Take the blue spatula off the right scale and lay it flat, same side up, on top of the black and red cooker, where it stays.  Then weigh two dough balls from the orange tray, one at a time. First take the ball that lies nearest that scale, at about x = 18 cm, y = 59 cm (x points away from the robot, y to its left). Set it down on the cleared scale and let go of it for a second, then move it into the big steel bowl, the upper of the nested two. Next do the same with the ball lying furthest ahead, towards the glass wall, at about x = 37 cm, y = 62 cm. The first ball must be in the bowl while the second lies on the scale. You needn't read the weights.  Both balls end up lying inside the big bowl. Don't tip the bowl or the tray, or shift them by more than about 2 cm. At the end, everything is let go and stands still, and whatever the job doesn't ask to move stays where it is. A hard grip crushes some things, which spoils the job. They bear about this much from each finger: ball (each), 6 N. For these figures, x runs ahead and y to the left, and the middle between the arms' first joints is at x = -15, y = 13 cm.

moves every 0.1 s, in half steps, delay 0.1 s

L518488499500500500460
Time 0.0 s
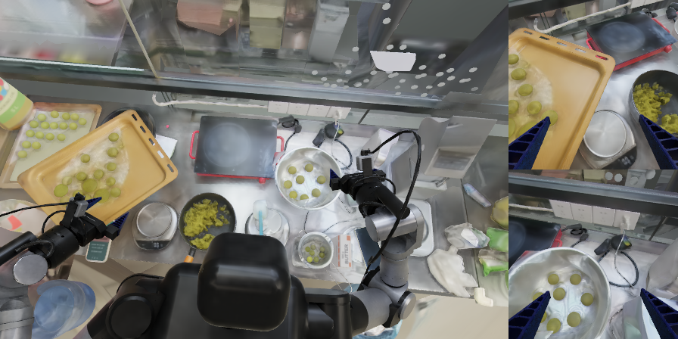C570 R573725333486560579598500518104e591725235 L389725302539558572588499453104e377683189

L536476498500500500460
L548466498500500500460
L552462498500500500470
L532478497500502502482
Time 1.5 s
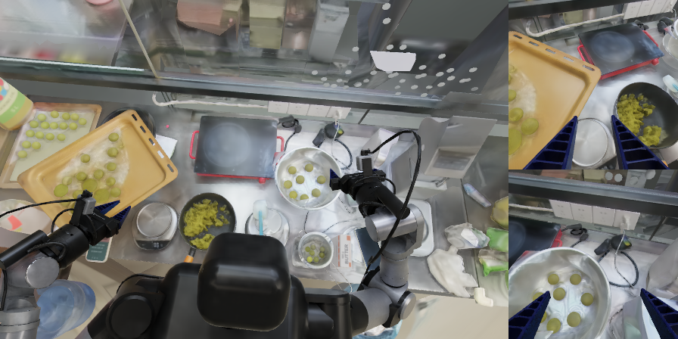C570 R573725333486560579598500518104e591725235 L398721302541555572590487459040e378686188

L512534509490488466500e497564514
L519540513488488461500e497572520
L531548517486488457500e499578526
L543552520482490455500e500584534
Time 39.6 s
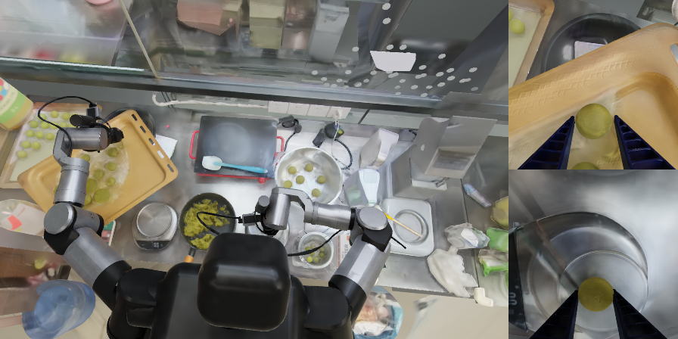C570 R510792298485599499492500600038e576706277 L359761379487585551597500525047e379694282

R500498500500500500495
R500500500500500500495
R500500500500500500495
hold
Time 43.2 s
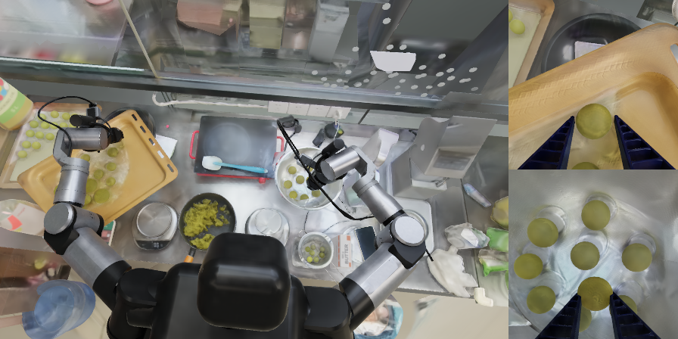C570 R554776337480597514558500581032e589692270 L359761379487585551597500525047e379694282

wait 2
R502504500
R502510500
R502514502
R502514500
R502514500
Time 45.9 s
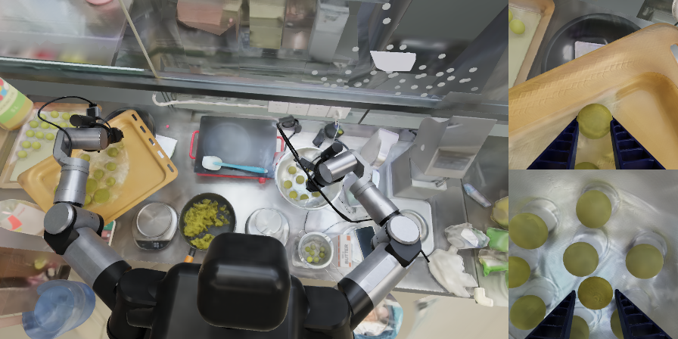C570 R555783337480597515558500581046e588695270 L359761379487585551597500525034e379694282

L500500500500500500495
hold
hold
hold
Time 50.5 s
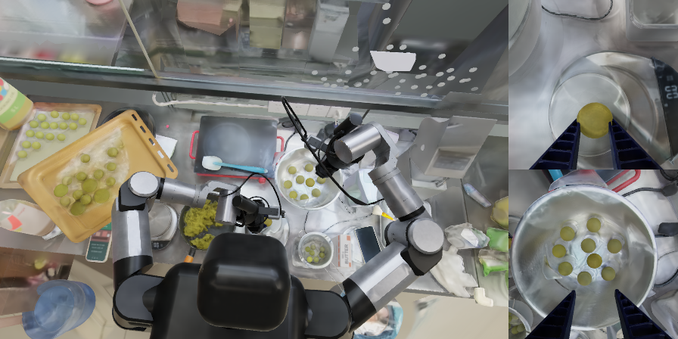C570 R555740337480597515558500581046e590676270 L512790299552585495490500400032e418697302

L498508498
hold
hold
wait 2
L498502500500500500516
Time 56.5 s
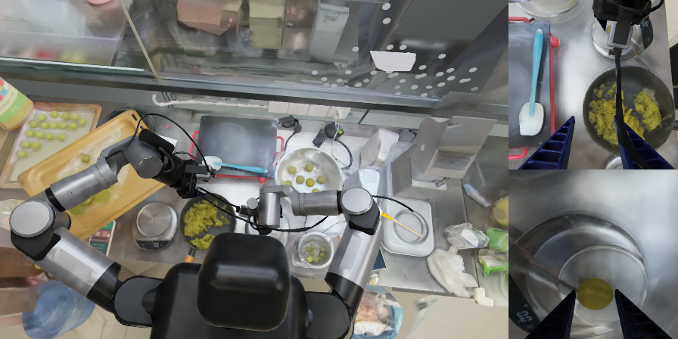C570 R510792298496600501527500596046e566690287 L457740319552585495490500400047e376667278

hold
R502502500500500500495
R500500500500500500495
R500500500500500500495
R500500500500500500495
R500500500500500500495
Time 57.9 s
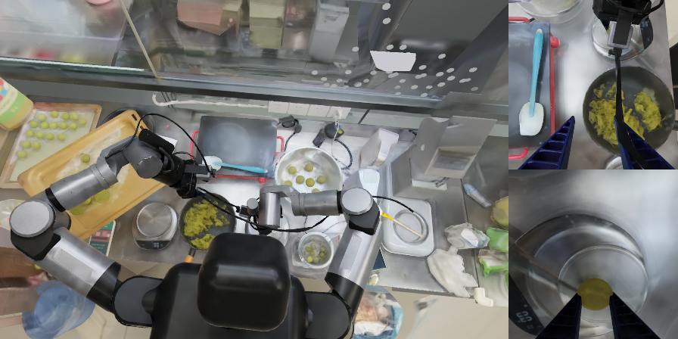C570 R510792298496600501527500596031e566688287 L457740319552585495490500400047e376667278

R500464500
R500426500
R496396506
R496388502
R498386504
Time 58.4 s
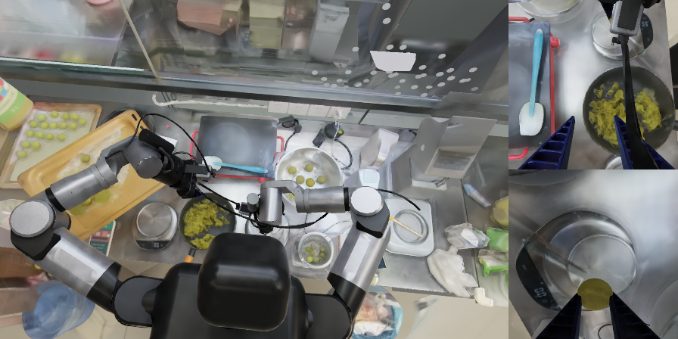C570 R511774297496600500528501596031e569680286 L457740319552585495490500400047e376667278

R498386504
R511390518
R523394531
R544410548
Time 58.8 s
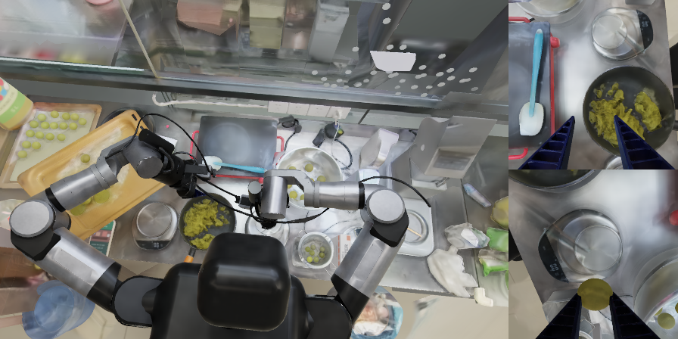C570 R513752300496600500527501596031e573668283 L457740319552585495490500400047e376667278

R557422559
R563432563
R561436561
R536462536
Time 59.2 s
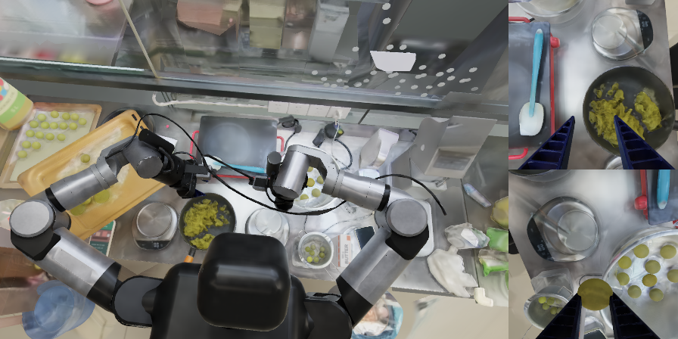C570 R526738311496600500526501597031e578663278 L457740319552585495490500400047e376667278

R511486514
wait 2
R500500502500502502500e502500500
R502508508502510502500e504506500
R507518514504520502500e506514502
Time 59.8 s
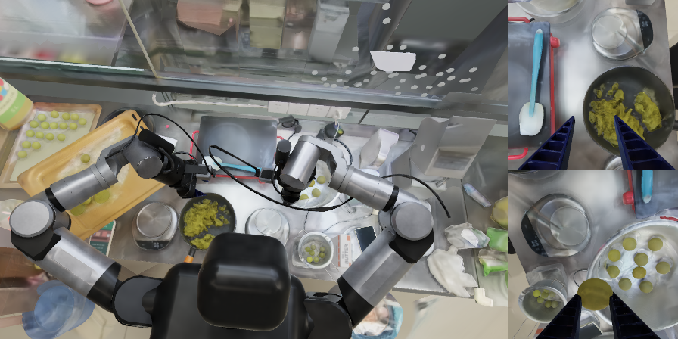C570 R527737314495600502530500595031e579662277 L457740319552585495490500400047e376667278

R511530520504530502500e506522502
R513540525504538502500e508526502
R517546529506546504500e510532502
R519554529506552504500e512538499
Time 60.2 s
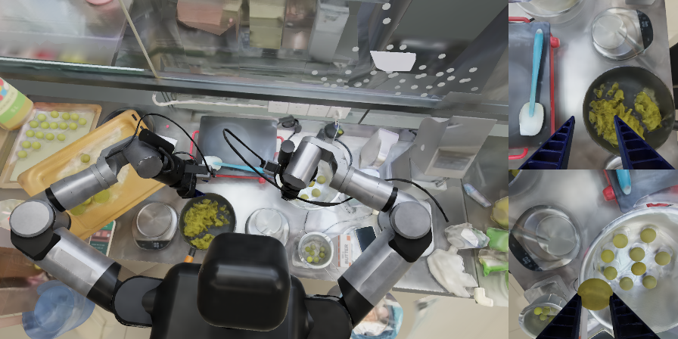C570 R530744319495600508554496584031e581667277 L457740319552585495490500400047e376667278

R523558527506556504500e512540499
R525560527506558506500e514542497
R525564525506558506500e514544495
R529564523506558506500e514544493
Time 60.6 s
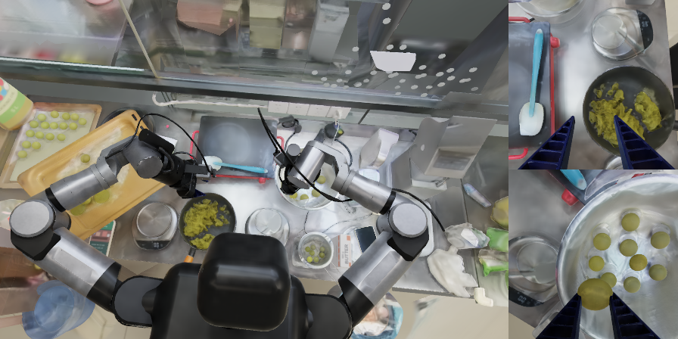C570 R535756325497599515584495553031e583675276 L457740319552585495490500400047e376667278

R529564521506556506500e514542491
R529562517506554506500e514540489
R527558513506550506500e512538489
R526552507506544506500e511534487
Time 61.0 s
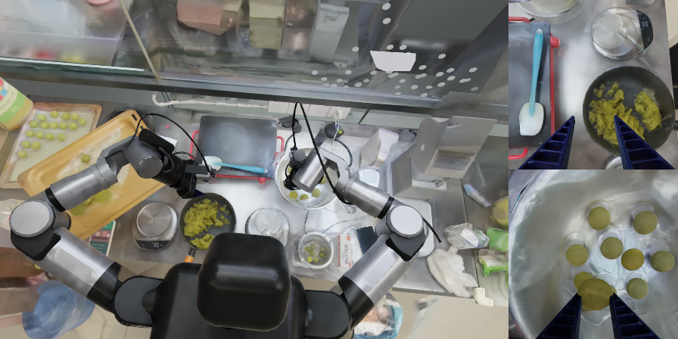C570 R541768330500598521599496516031e585683275 L457740319552585495490500400047e376667278

R522546505506538506500e509528488
R518538503504532504500e508524490
R516528501502524504500e506518494
R508518502502514502500e504510496
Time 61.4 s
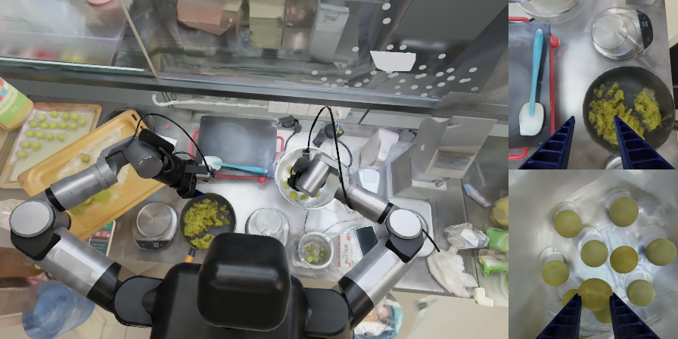C570 R545775331502597524600500493031e587687273 L457740319552585495490500400047e376667278

R504508500e502504498
R502504498
hold
hold
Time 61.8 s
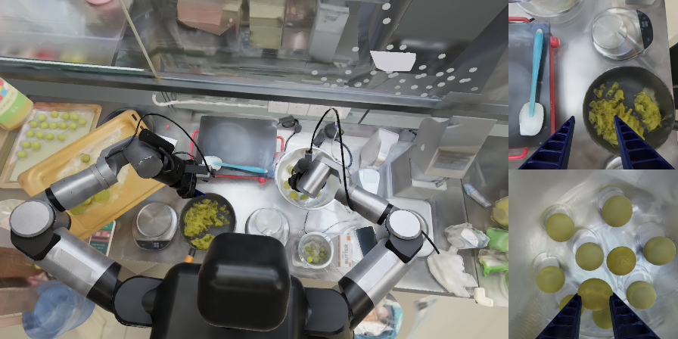C570 R545776331503597525600500490031e587688273 L457740319552585495490500400047e376667278

hold
R500506498
R502510498
R500512498
R500512500
R500512500
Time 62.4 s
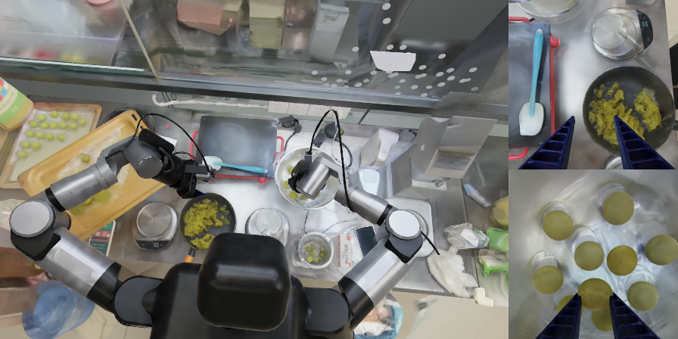C570 R545778331503597525600500490031e587689273 L457740319552585495490500400047e376667278

R502512500
R502512500
R502512500
R500514500
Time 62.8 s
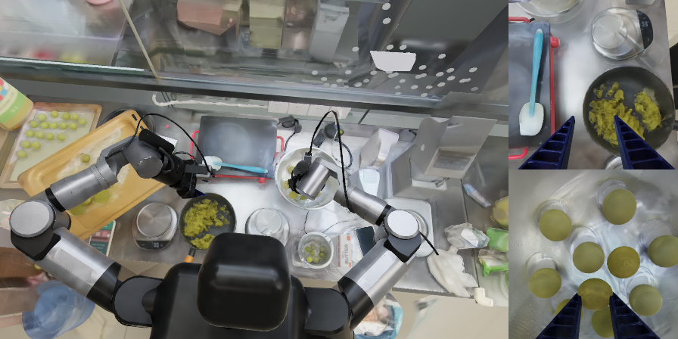C570 R546780331503597525600500490031e587690273 L457740319552585495490500400047e376667278

R500514500
R500512500
R500512500
R500508500
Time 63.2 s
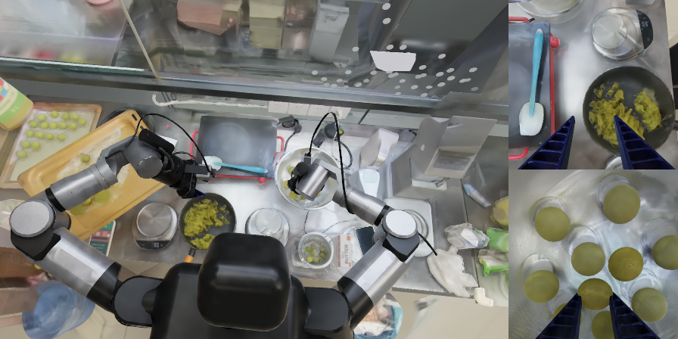C570 R545782331503597525600500490031e587691273 L457740319552585495490500400047e376667278

hold
hold
hold
R500500500500500500511
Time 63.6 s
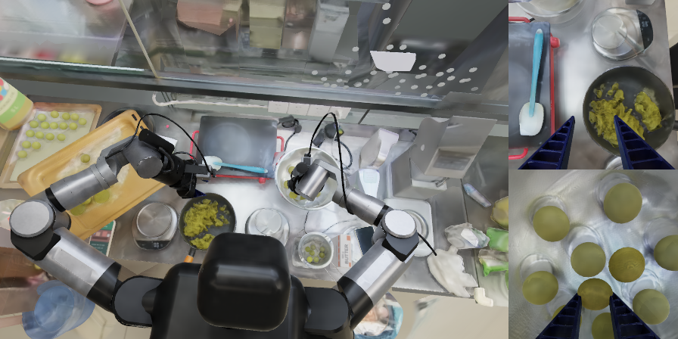C570 R545783331503597525600500490031e586692273 L457740319552585495490500400047e376667278

R500500500500500500511
R500500500500500500507
hold
hold
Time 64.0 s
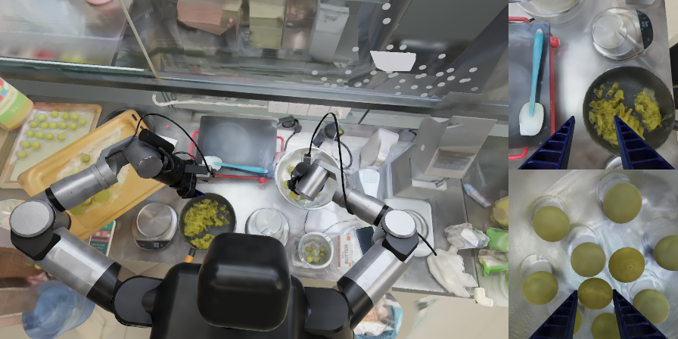C570 R545783331503597525600500490041e587690273 L457740319552585495490500400047e376667278

hold
R500468500
R500436500
R498408506
R498400504
R498396504
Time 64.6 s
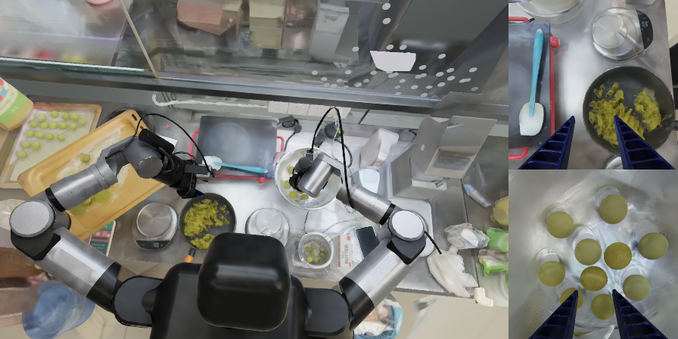C570 R546768330503597524599499490041e588684272 L457740319552585495490500400047e376667278

R498394506
R498398504
R498400504
R498440504
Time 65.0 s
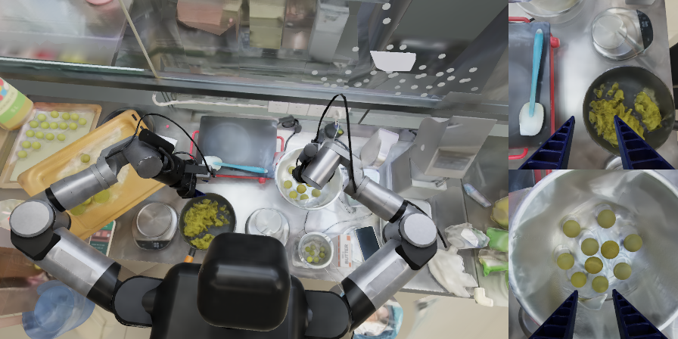C570 R545748330503597524600499490041e589677272 L457740319552585495490500400047e376667278

R500478506
hold
hold
hold
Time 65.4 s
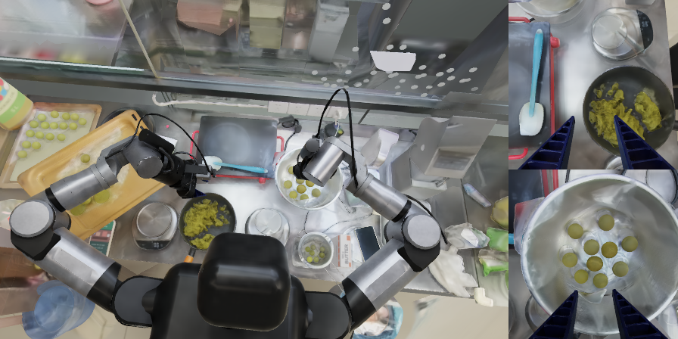C570 R545746331503597525600500490041e588674271 L457740319552585495490500400047e376667278

hold
hold
hold
hold
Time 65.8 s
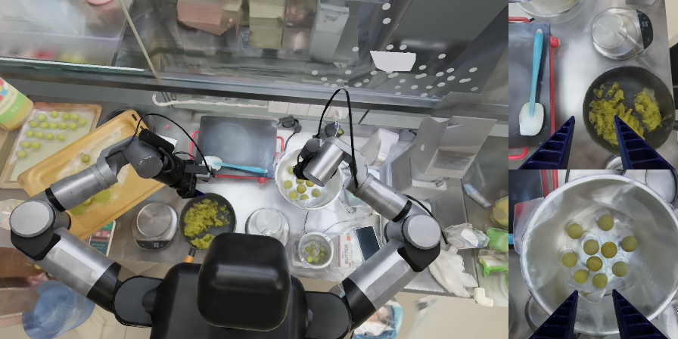C570 R545746331503597525600500490041e589674271 L457740319552585495490500400047e376667278

hold
hold
hold
hold
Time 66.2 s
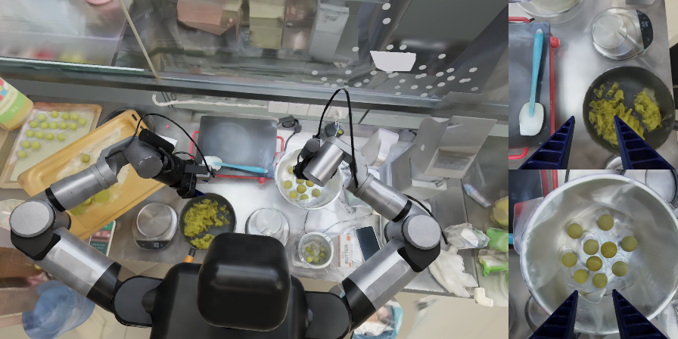C570 R545745331503597525600500490041e589674271 L457740319552585495490500400047e376667278

hold
hold
hold
hold
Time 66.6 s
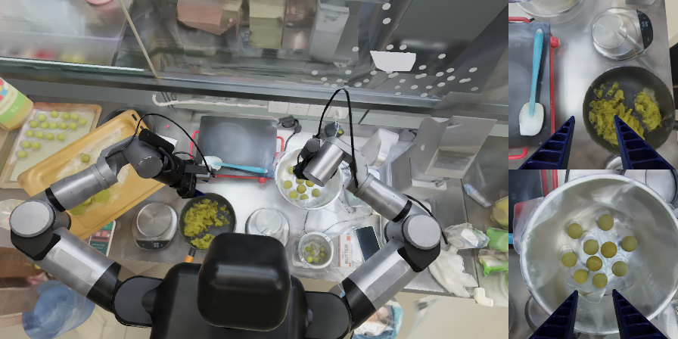C570 R545745331503597525600500490041e589674271 L457740319552585495490500400047e376667278

done
